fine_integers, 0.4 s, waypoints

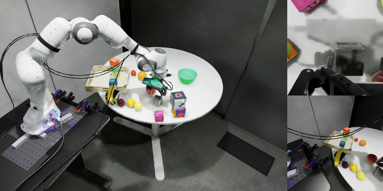R 479 -491 74, -3 2 -100, 5 100 1, 80. Camera -551 -917 1039, 68 34 -65, 46 -89 1
47890,-49064,7427,-814,-31128,-239,8014

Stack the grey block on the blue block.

48616,-49861,4893,-828,-31320,53,8002
